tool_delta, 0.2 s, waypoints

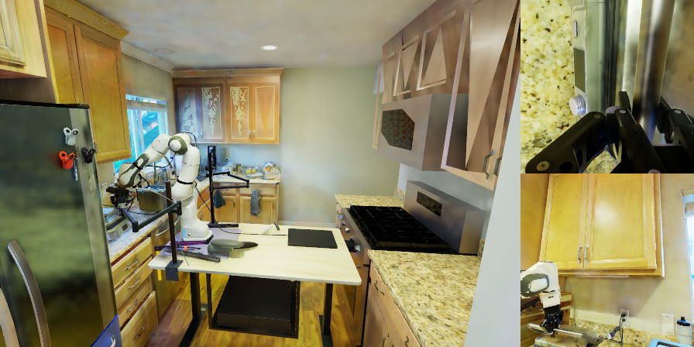R -987 595 1622, -31 95 -1, -95 -31 -2, 20. Camera 772, 0 20 98, 100 0 0

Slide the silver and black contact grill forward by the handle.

R501470495505499499480
